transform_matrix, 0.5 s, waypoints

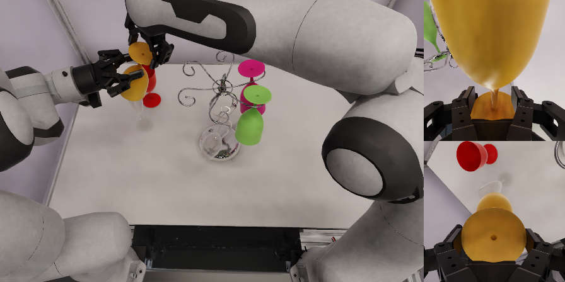R 470 205 408, 3 41 -91, -64 -69 -33, 72. L 465 233 371, 33 -94 8, 92 34 20, 47. Camera -98 9 947, 50 2 -87, 3 -100 -1
right matrix: 0.765 -0.644 0.028 0.470 -0.596 -0.690 0.410 0.205 -0.244 -0.330 -0.912 0.408; gripper: 0.072
left matrix: 0.211 0.921 0.328 0.465 -0.006 0.336 -0.942 0.233 -0.977 0.197 0.077 0.371; gripper: 0.047

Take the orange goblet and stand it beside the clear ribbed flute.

right matrix: 0.760 -0.650 0.026 0.464 -0.600 -0.685 0.414 0.201 -0.252 -0.330 -0.910 0.407; gripper: 0.033
left matrix: 0.193 0.920 0.340 0.466 0.008 0.345 -0.939 0.218 -0.981 0.184 0.060 0.376
